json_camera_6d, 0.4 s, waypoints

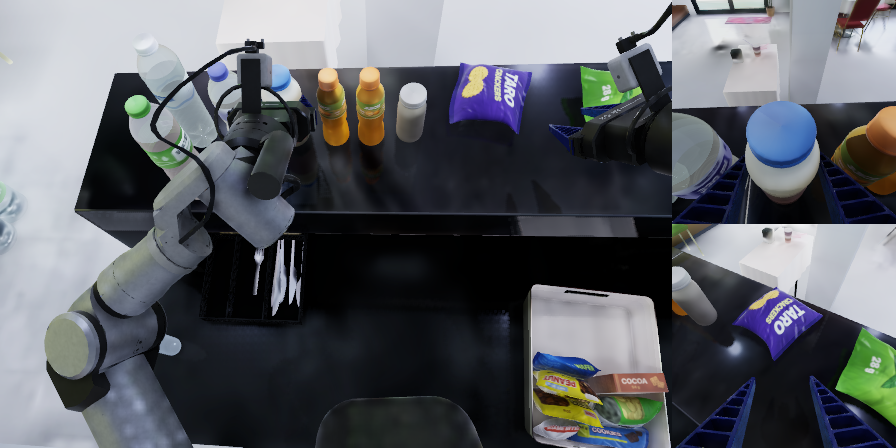R 348 -156 655, -31 -39 87, 88 -46 11, 56. L -88 -205 723, 9 -65 76, 99 2 -10, 64. Camera 1099, -9 -38 -92
{"right": {"position": [0.348, -0.156, 0.655], "rotation": [-0.361, -0.797, -0.485, 0.879, -0.464, 0.109], "gripper": 0.056}, "left": {"position": [-0.088, -0.205, 0.723], "rotation": [-0.051, -0.760, -0.648, 0.995, 0.019, -0.100], "gripper": 0.064}}

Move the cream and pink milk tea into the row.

{"right": {"position": [0.348, -0.156, 0.655], "rotation": [-0.360, -0.797, -0.484, 0.880, -0.463, 0.108], "gripper": 0.056}, "left": {"position": [-0.088, -0.204, 0.725], "rotation": [-0.051, -0.761, -0.646, 0.996, 0.011, -0.093], "gripper": 0.077}}
